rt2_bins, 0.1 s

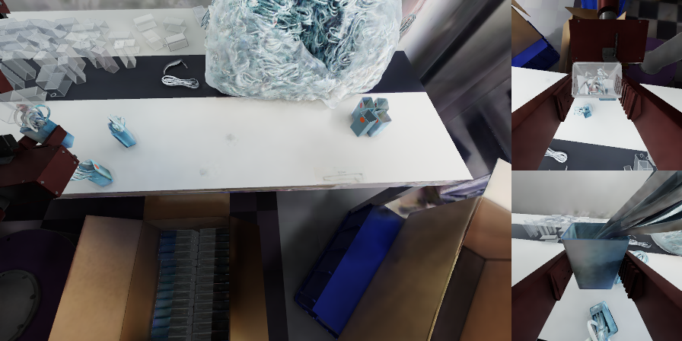R 473 -46 825, 51 80 -30, 85 -53 1, 41. L 492 -67 955, -27 -42 -87, -83 55 0, 41. Camera 622 -505 1169, 28 30 -91, 73 -68 0

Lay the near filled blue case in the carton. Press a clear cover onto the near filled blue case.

0 128 128 128 128 128 128 255 125 133 124 128 128 128 255
